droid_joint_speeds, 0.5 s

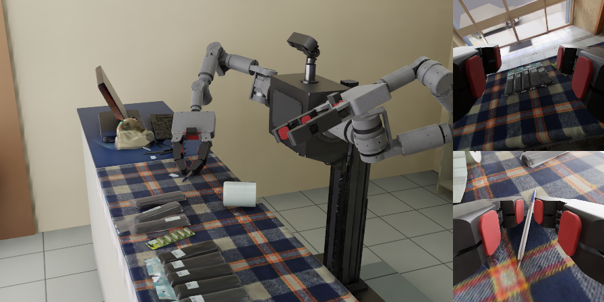R joints 13 29 131 115 -3 9 -102, 449 -122 23, 34 75 -57, 90 -44 -5, 26. L joints 20 -68 -61 -116 23 -57 -146, 340 495 349, 93 -2 -36, -14 -94 -31, 106. Camera 943 1679 786, -32 -88 -34, -94 34 0

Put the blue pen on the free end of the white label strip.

[-0.06, -0.01, 0.04, 0.02, 0.00, -0.03, -0.04, 0.81, 0.00, 0.00, 0.00, 0.00, 0.00, 0.00, 0.00, 0.00]
